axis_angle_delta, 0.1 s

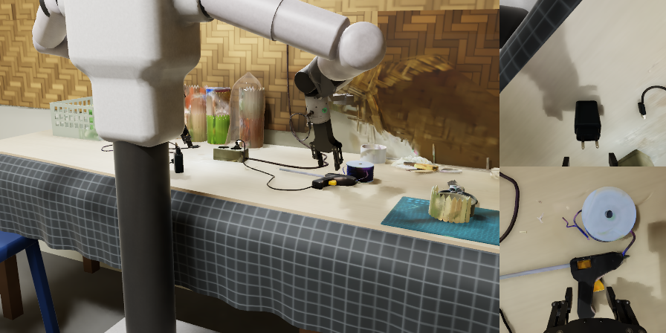R 357 -350 64, 31 -9 -95, -31 -95 -1, 47. L 308 83 95, 22 -28 -94, 74 67 -2, 56. Camera -920 -738 408, 87 43 -26, 44 -90 0

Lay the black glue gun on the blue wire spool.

right position: -2.1 1.2 -2.1; rotation: -0.14 0.82 0.56 0.9; gripper: 4.8
left position: 0.0 0.0 0.0; gripper: 5.6
